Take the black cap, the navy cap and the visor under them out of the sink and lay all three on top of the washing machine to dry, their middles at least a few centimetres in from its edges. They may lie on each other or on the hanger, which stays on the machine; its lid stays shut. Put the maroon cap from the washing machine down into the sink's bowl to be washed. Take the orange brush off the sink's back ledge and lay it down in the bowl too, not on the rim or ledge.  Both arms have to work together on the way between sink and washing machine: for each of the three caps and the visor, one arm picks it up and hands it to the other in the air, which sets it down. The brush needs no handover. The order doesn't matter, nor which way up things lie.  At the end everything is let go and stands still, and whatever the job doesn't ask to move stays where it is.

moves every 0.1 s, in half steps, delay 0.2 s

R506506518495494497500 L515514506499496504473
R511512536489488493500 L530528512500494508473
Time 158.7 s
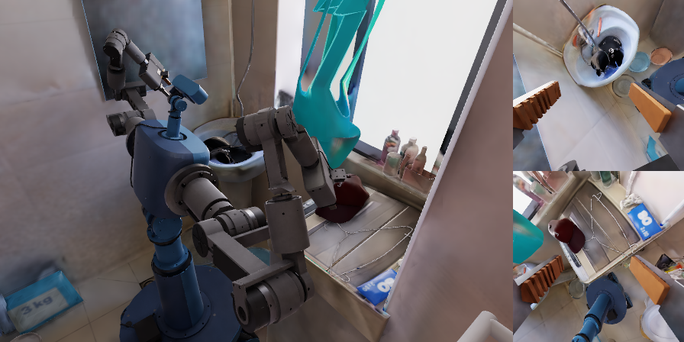C535 R544628403545583533504535406068 L397627597542583535505537407068

R520524565482478489500 L552550524501490513491
R528534588475470485500 L570570533502484517500
R532538597472468482500 L578580535501484519500
R531540601472466480500 L580584535502486517500
R530544605472464480500 L578586535504486516500
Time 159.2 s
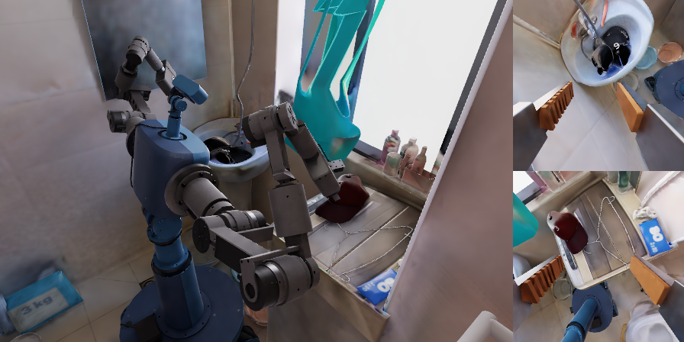C535 R549634422549583528528515405068 L412641605527588539512537408042

R530544605474464481500 L576588533507486514500
R530544605475464479500 L575590530510488509500
R531546603475462477500 L575592530513490507500
R530548605475462477500 L573594530514492504500
R528546605476464479500 L571596529514494502500
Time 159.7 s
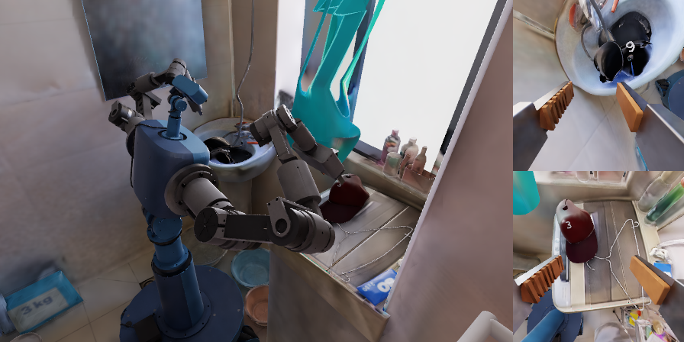C535 R558645449557578526559483421068 L432665614512587549520546413042

R528548605476462479500 L570598527515494500500
R528548605477462477500 L568598524517494498500
R525548602479464476500 L564596523518496496500
R524546597481466476500 L563594521516496494500
R518536573486474484500 L548570515512496495500
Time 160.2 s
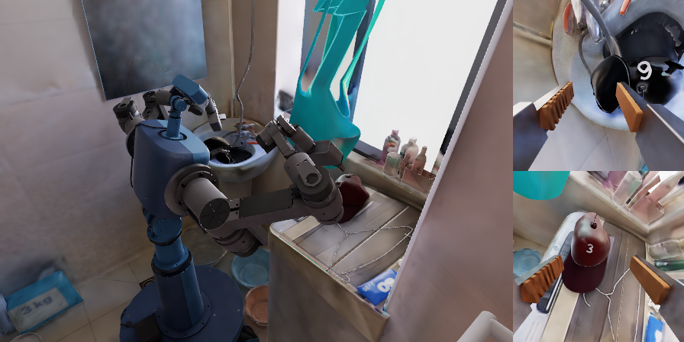C535 R565657477564571531574454452068 L450690623509578562527558423042

R512526549490484489500 L533548509509500496500
R508512523497492495500 L518522503
R502504507 L505506497
hold
hold
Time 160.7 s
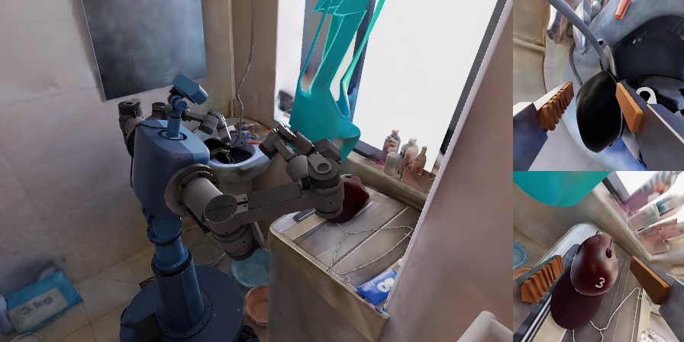C535 R568663489565567535576444466068 L457702625510573567530562428042

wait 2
R516510510 L509518506504496507500
R530520520 L517536515509490515500
R554536539498500499500 L524558519512486524500
R573548554 L531572525515484529500
R569552551 L527570524514486524500
R563548543 L521562524511490520500
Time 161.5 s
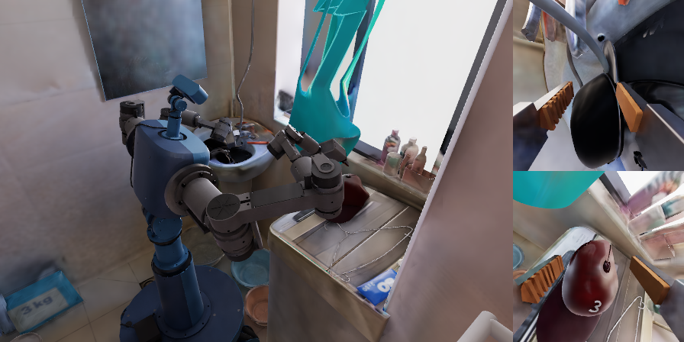C535 R579669496566567535575444466068 L462713630492567574526573437042

R555544533 L510546525505494512500
R551542526498502499500 L501534527
R543526501498506499500 L494528530
R537510479500510500500 L492524529
R537502468500510500500 L495514517502500501460
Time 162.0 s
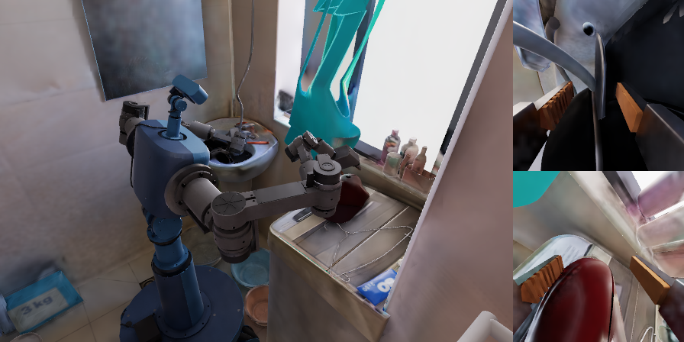C535 R593680504566567533575443465068 L464724637482562576522578442042

R536500466500510500500 L499504504502500501460
R533500467500510500500 L501496498503502505484
R530500471500510500500 L501494498509502506486
R508486486500506500500 L501490498514506510489
R487472501 L501488498515508514491
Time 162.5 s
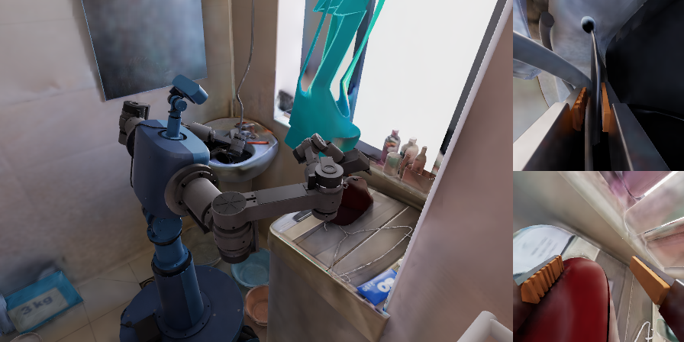C535 R602679496569567527571444459068 L464725640481558579518582445010

R470462490509502513500 L500492500510504511492
R457460474518504527500 L501498498503502503492
R458466454526506536500 L501500498500500500492
R458476446531508541500
R465480445528508543500
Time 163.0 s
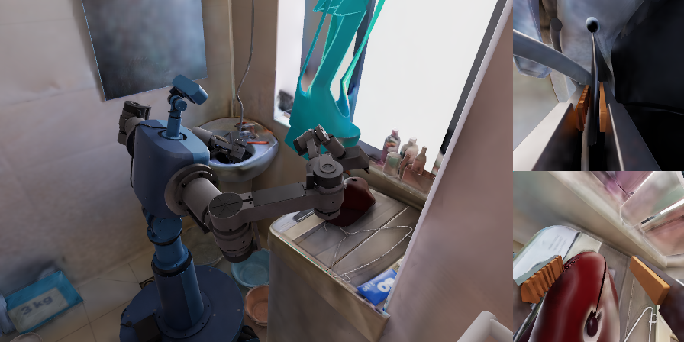C535 R593672491557575533578462451068 L464724640480551584511586450009

R466480448527508540500
R475484460521506528500
R484488473514504518500
R493494488506502510500
R499498496
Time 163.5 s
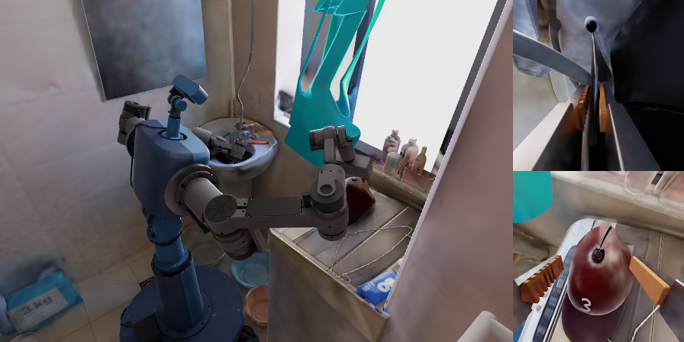C535 R585668479535581547582498442068 L463724640480551583511586450009

hold
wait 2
R506506502
R508514502
R508516502
R506516502
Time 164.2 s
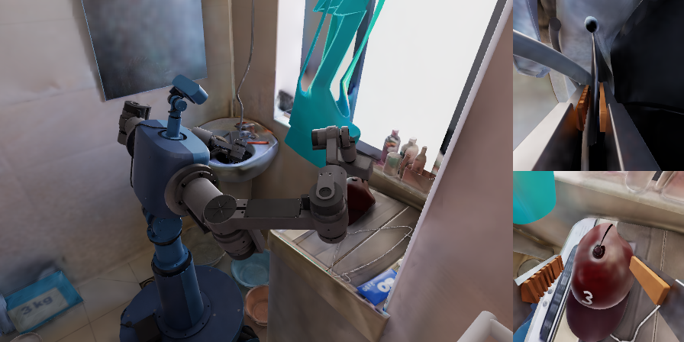C535 R586669479534581548582500442068 L463724640480551583511586450009

R505514503
R504510501
R504510501
R504510501
R504512501
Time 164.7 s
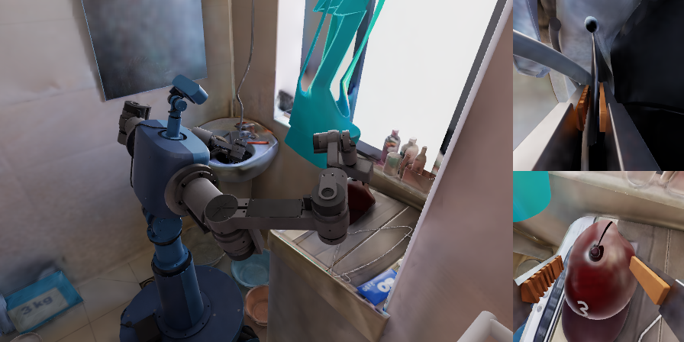C535 R587672480534581548582500442068 L463724640480551583511586450009

R504512501
R502508501
R502506501
R504508501
R502506501
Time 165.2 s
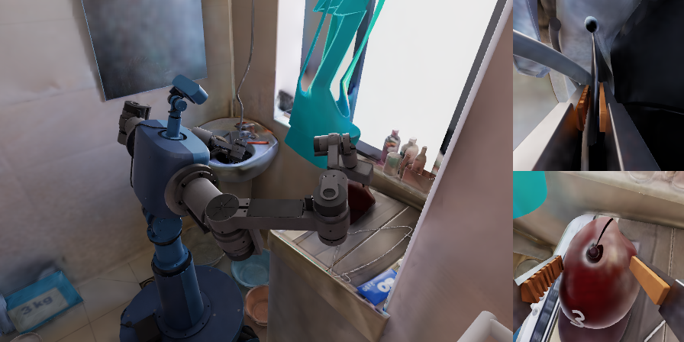C535 R587675480534581548582500442068 L463724640480551583511586450009

R500504500
R501502502500514500500
R501502504500526500500
R499504504500518500500
R499504504500518500500
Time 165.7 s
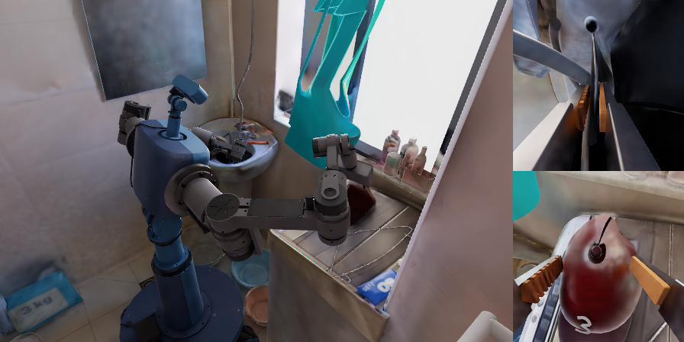C535 R588675480539581544575500434068 L463724640480551583511586450009

R499504504500526500500
R499502504499520498500
R499502504498520499500
R499502504500526500500
R499502502500520500500
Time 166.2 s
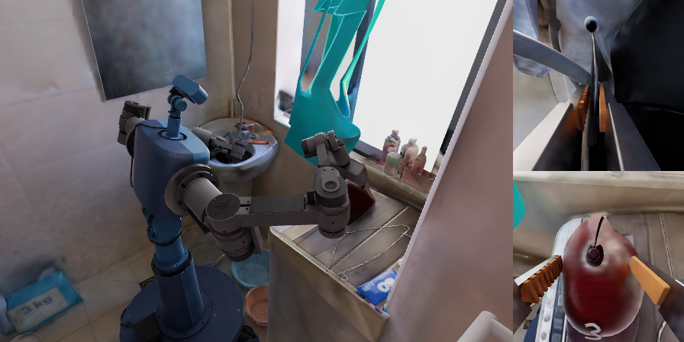C535 R588676482547581536561500421069 L463724640480551583511586450009

R498504501500520500500
R498504501500528500500
R498502501500520500500
R498502501499522502500
R498502501499530502500
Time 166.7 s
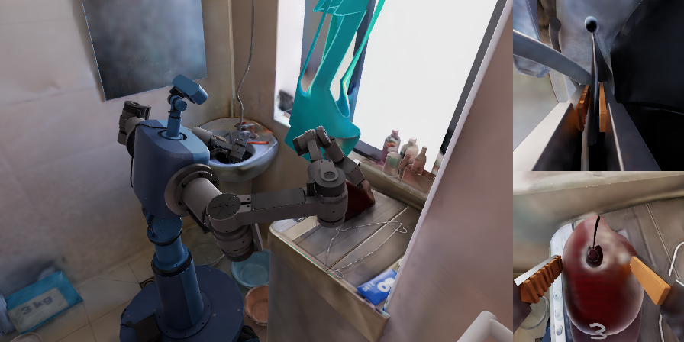C535 R588676482554580525541500409069 L463724640480551583511586450009

R497504503500518500500
R497504503
R498502499
hold
hold
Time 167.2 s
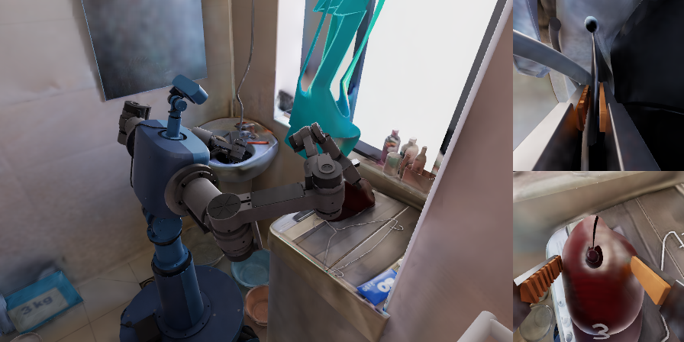C535 R588676483557580519531500405069 L463724640480551583511586450009

R500500500
hold
R498500499
R498498499
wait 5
L496488499497500512492
L491476496492500523492
L473448485485506533492
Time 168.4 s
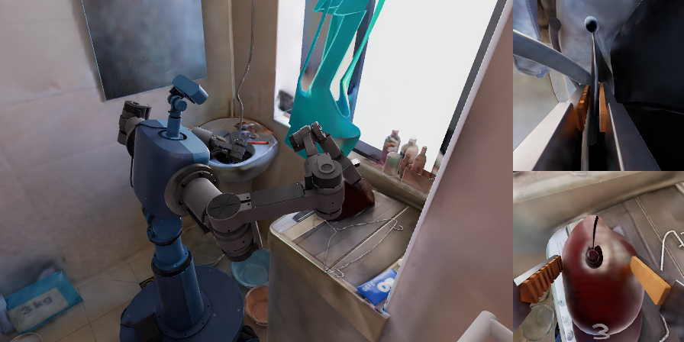C535 R588676482556580519531501405069 L463723639478551583507586449009

L455426474479510542492
L454412469483526535492
L464408466487542526492
L475412469494552515492
L490418468497560505492
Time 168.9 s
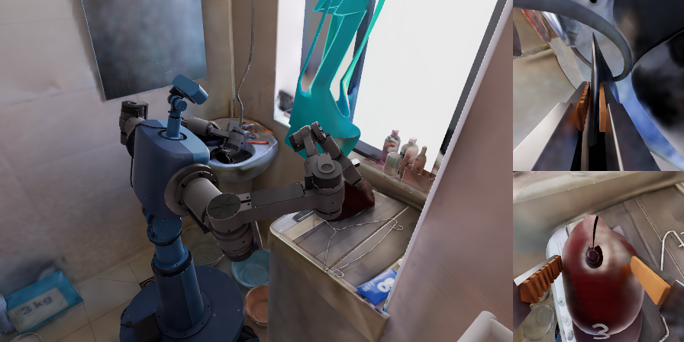C535 R588676482556580519531501405069 L454702631481556581466573441009

L510426445485552494492
L527432420473540487492
R497478497 L546446405458518479492
R491458496 L558460397447498474492
R466438495503500505486 L565468393445488475492
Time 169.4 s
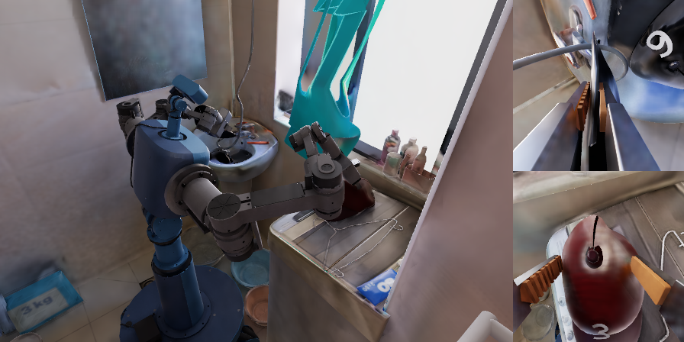C535 R587674482556581519531501405069 L460685612515574565455564438009

R441428495508502510486 L564472397444482477492
R414436498511504520495 L564474397443478481492
R390450500514506526500 L564476399442476483492
R380462501515508529500 L564476399442476483492
R377472503515506529500 L564474399444476483492
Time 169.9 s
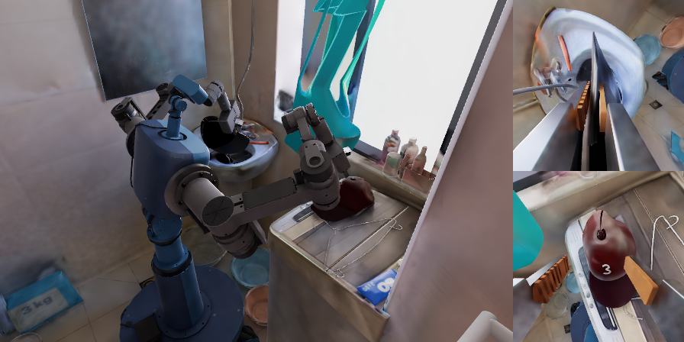C535 R565659481542588524524515404057 L478679584523595523481527406009

R377476503515506531500 L564474399444476485492
R377478503515508531500 L566474399441476487492
R377482505515508531500 L566472399440474491492
R377484505513506530500 L566470399442474493492
R377482505513506530500 L568470400442476493492
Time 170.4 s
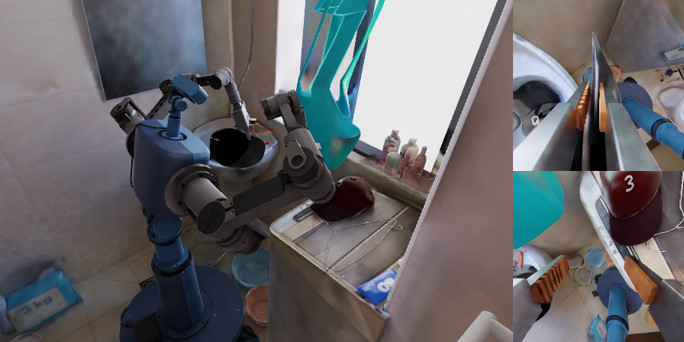C535 R535654482520592533510532406057 L493672560534592482503480402009

R377482505513508530500 L570470400440476492492
R379484503513508530500 L567470404441476497492
R381486504511506530500 L564470407443478497492
R412488504508504523500 L549476430457484499492
R442492501507504514500 L534484451471488501492
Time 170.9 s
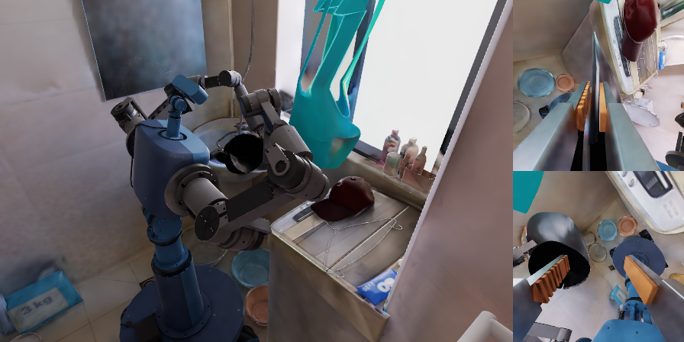C535 R502650483495590543491542410057 L512664534547570446520432430009

R471496501502502507500 L517492475485494500492
R494498500 L503498495
hold
hold
hold
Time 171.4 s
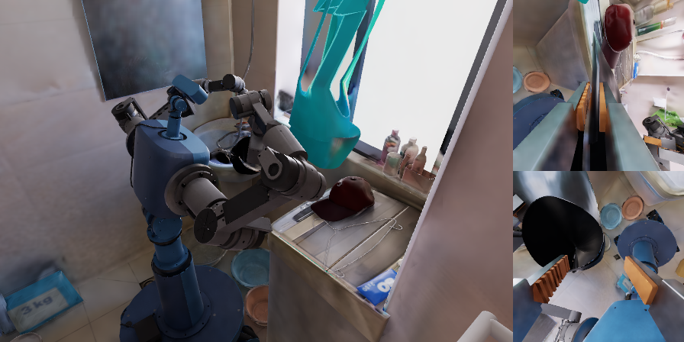C535 R494650483490589545487544411057 L516661528550562440523424440009

R498516508
R494534515502498501500
R490556522503496503500
R488568530503496505500
R490564528
R491556527
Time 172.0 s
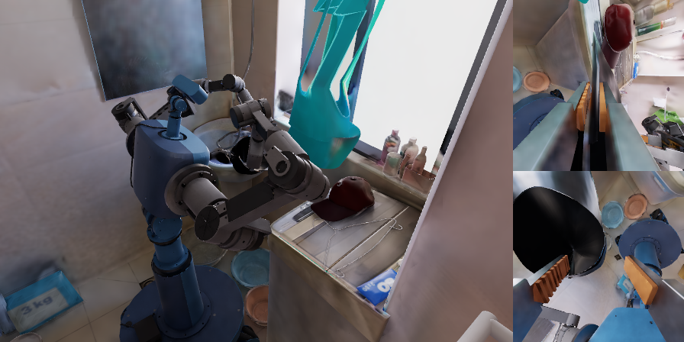C535 R493661488488588547488545412057 L516662528550562440523424440009

R492546523
R493538519
R497520512500500500460
R499506504500500500460
R500500500500500500469
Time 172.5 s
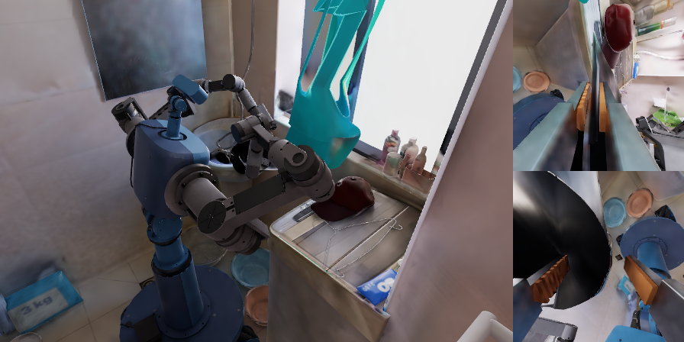C535 R491670493487588547488545412032 L516662528550562440523424440009

R500500500500500500479
R500500500500500500481
R500500500500500500481
R500500500500500500481
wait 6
L500500500500500500521
L501500498500500500521
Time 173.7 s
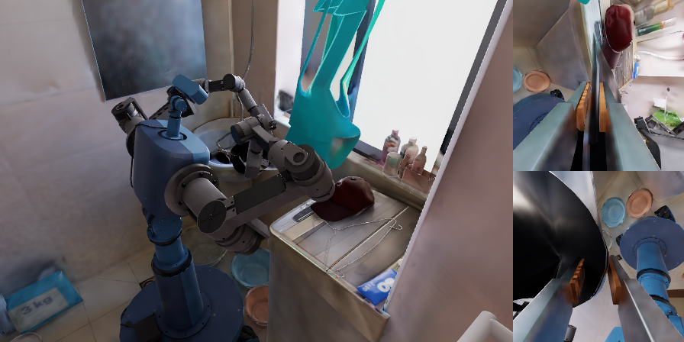C535 R491671493487588546489545411021 L516662529550563440524424440009

L500500500500500500507
hold
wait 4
L491486512
L479474525
R519496491 L460456549500500500539
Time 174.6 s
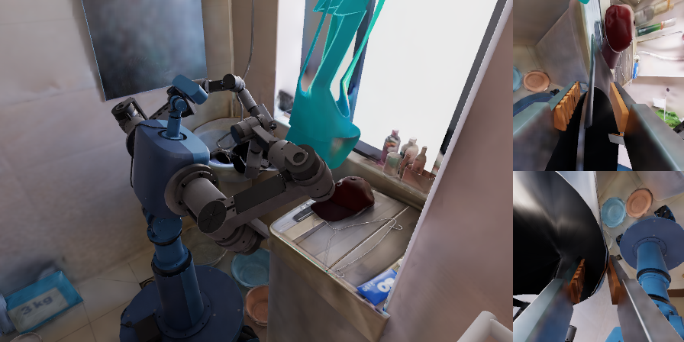C535 R491671493487588546488545411020 L515661529549563440524423440029

R537494479499500498490 L445444568500498500539
R566490462496502493490 L434466586501492504514
R590484449494502490490 L426494594500490508500
R602480444494502490490 L426520594499486510500
R605482441496502491490 L428536593501482513500
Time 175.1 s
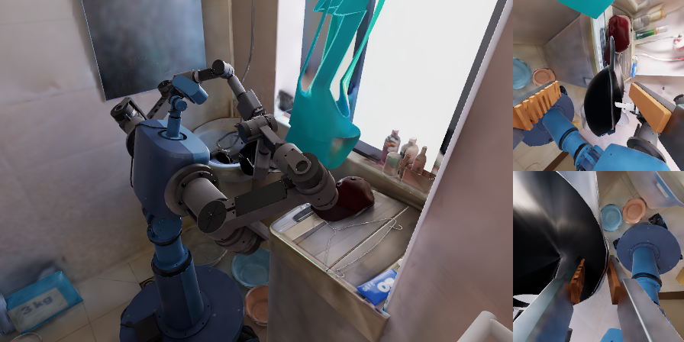C535 R507668484492590543491543410020 L498653550550565443530425442068

R605482439496502493490 L428546591503482513500
R605482439496502493490 L429550589501482513500
R605482439496504491490 L430554587501480513500
R606482437498504491490 L430558585503478513500
R604484436498502491490 L431560583503478511500
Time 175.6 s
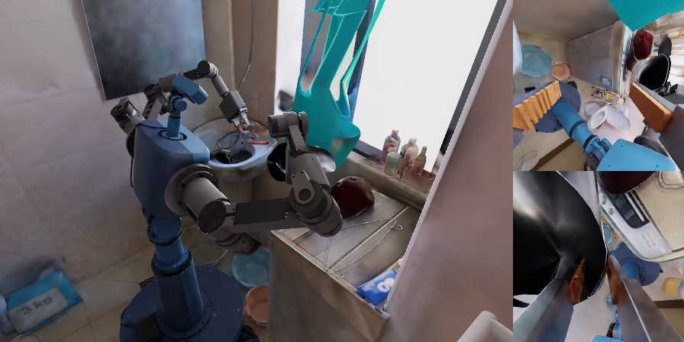C535 R535663468501592540495540409020 L479666573551572452549430448068

R604486436498504491490 L431560583503478511500
R604488436498504491490 L429560583503476511500
R604488434498504491490 L427562580503474511500
R602492434498504491490 L427562580503474511500
R602494436498504491490 L427562580503476511500
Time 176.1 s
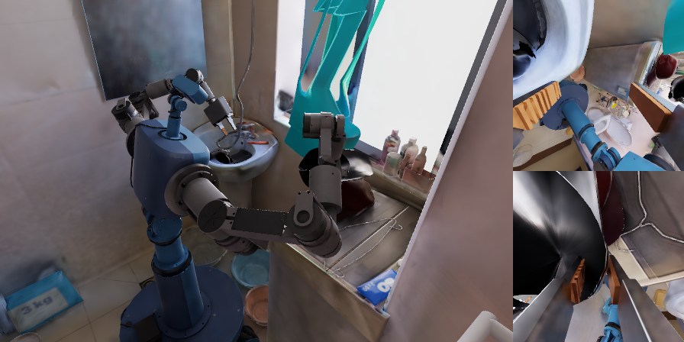C535 R560659453509592539497539408020 L462681593552578465565437457068

R602500434498504491490 L427562580503474511500
R602504434496504491490 L425562580505472512500
R602512434496506491490 L426560576506474510500
R600520435499506489490 L429558572506476510500
R581544443500504492490 L446542556504480507500
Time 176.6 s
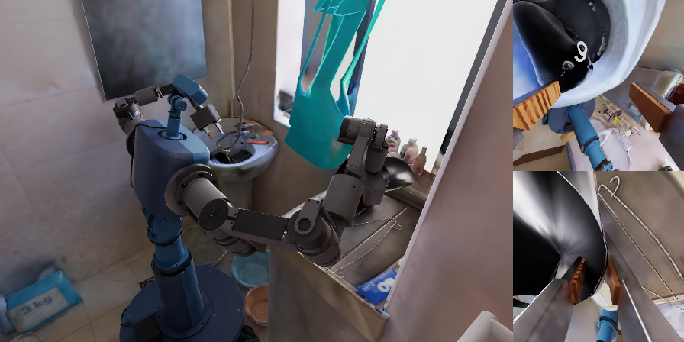C535 R587660435519592536498537407020 L443697614550584480579446472068

R563564450 L463528538503486505500
R536574466 L481516518501494502500
R516578479 L495504505
R507562489
R504546493
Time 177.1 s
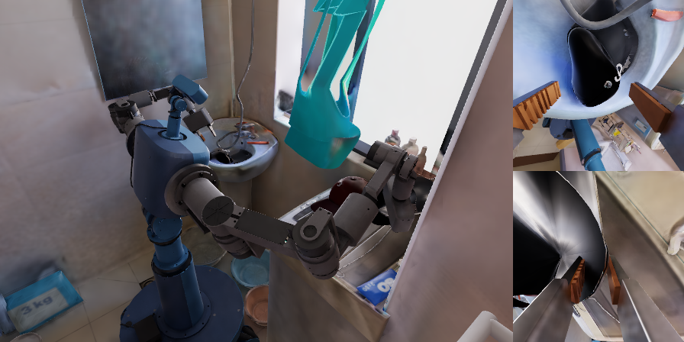C535 R602675424523591536498537407020 L434704622548587487584450479068

R501524498
R500506500
R500500500
hold
R500502500 L506516516501500498500
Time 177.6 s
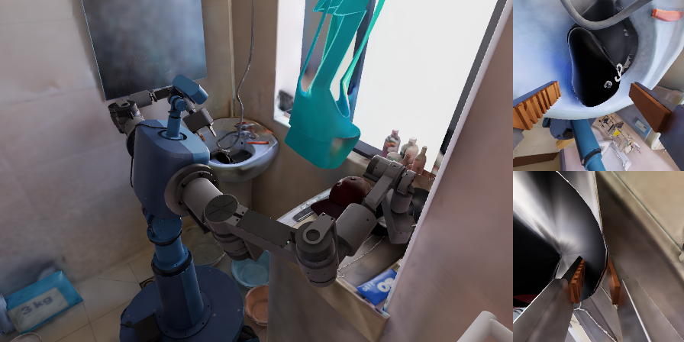C535 R602682424522591535497537407020 L434704622548587487584450479068

R500504500 L514530533502500494500
R500502500499500498519 L528552557501500490500
R500502500499500498519 L537570578499500487500
R500500500500500500509 L538576576500498485500
L540574568500498485500
R496484493 L540572544499498487500
